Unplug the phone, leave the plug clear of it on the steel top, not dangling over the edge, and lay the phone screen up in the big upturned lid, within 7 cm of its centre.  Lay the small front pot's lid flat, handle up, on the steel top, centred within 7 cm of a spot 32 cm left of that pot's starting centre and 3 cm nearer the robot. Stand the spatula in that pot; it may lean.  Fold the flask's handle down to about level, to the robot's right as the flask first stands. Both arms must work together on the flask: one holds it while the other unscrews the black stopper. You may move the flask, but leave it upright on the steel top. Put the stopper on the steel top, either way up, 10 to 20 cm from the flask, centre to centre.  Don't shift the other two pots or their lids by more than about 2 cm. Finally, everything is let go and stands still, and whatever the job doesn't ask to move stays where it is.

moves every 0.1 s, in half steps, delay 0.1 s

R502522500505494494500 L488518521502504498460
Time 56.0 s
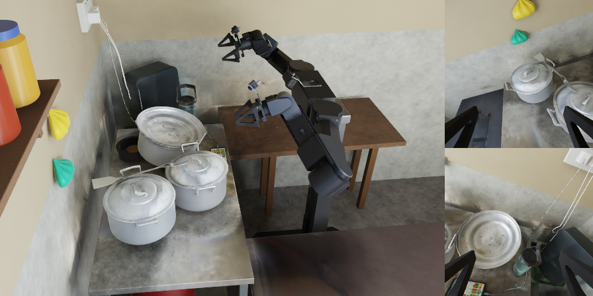C535 R500694716406534492482472594100e567708787 L513695565406533490500529596099e590708510

R504546500507486487500 L478534542506508497460
R505562511510488481500 L470550565507514493460
R504536516505496488500 L481540550503512494460
R503536510503494488500 L484538547503512494460e463488509
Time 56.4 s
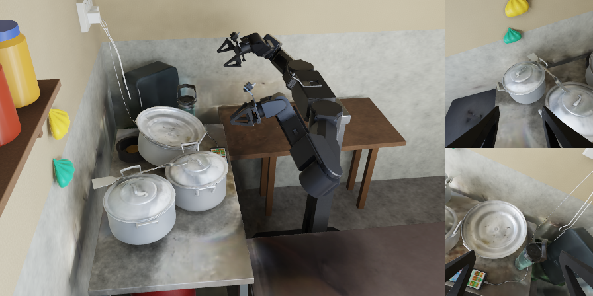C535 R501703715411543485470469590100e573709788 L509701573407536496506525597033e582708511

R503546510507490487500 L479542548505512494467e457488512
R502560518510492483500 L476546564505514492486
R500538516505496488500 L486526547504510498500
R499542512503494486500 L484538547503512494500
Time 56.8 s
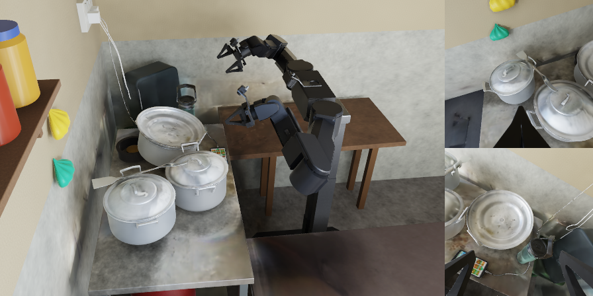C535 R502711715416550479459466585100e580709789 L504707581408539503512520597000e573707514

R501550510507490485500 L479544550505512492500
R500566518510492479500 L472554566507514491500e431508526
R499542514505496484500 L482536542505510494500e456502518
R501542514503496486500 L484536537503508494500
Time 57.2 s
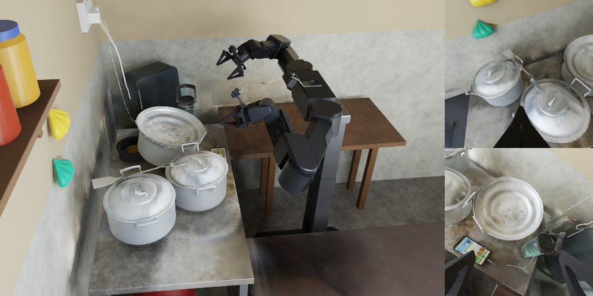C535 R502720715423558475449466579100e583708790 L501716590411544511520516597000e563709517

R503548510507490485500 L476536544506508497500
R504566516510490479500 L470554563509512491500
R499540514503496486500 L478540540507508493500
R498542516505496486500 L481534534505506494500
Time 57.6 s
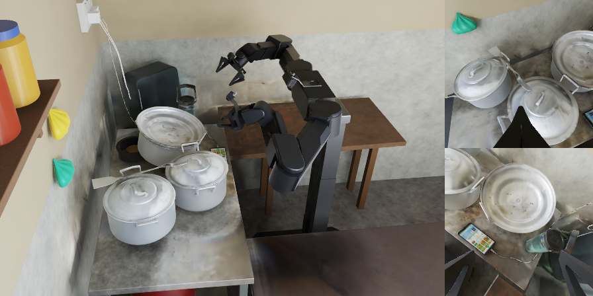C535 R503729715431566471439467572100e585708790 L497722599413545519526512596000e554713521

R501550512507490485500 L478540542507506495500
R503566514510490479500 L474554560509512491500
R500566516510490479500 L480556562507512493500
R501564514510488481500 L485554557507510493500
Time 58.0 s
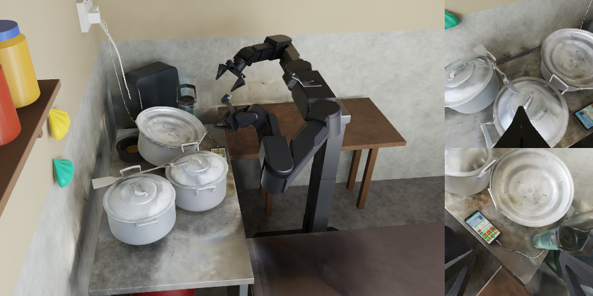C535 R504739715442575469428470563100e584708790 L494730608416547526533507594000e547718526

R499562512510488483500 L488548559507510495500
R499562508510488481500 L497552558507510495500
R500566504510486481500 L502552558506510497500e464556539
R498564502510486481500 L507552557504510496500e468556537
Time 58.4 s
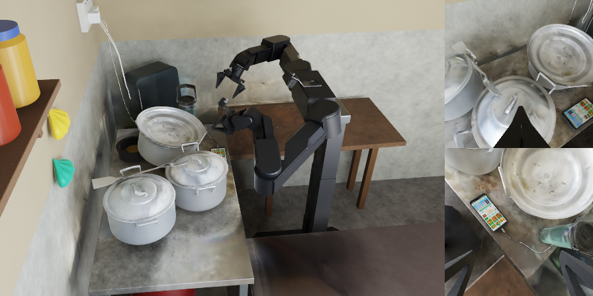C535 R505750716454583469419474552100e581708789 L493737619418547534540503592000e539726533

R500564504510486481500 L512552559504510496500
R498562502510484483500 L518548560504510498500
R500564504510486481500 L524548561504512498500
R500560504510488483500 L532548561504512498500
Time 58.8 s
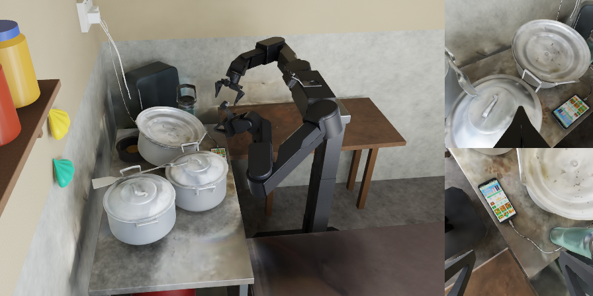C535 R506761717468590470410481540100e574710788 L495746630421546540546501589000e533734541

R498560504509488485500 L537544560504512500500
R500560502510486483500 L544544566502514500500
R498542502505492488500 L534530543502510498500
R496538502505494490500 L536530546502510498500e488544537
